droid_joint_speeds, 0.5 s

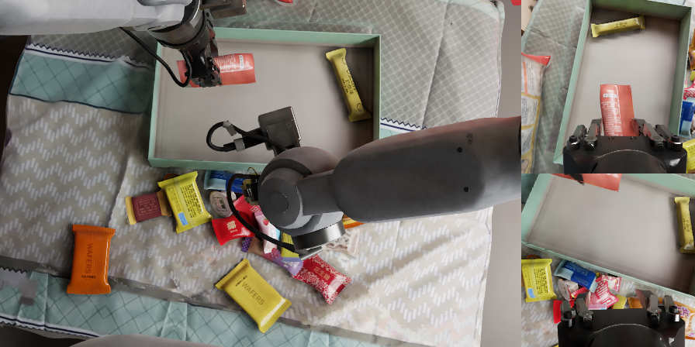R joints 24 69 -102 108 133 -5 48, 360 -22 100, 24 10 -97, 44 -90 1, 66. L joints -39 -74 119 -81 -88 21 18, 506 89 130, 6 -19 -98, -96 -27 -1, 42. Camera 120 -30 1170, 22 3 -97, 14 -99 0

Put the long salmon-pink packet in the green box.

[-0.22, 0.26, 0.24, -0.08, 0.05, 0.04, 0.31, 0.25, 0.25, 0.00, -0.01, 0.41, 0.39, -0.21, 0.23, 0.55]
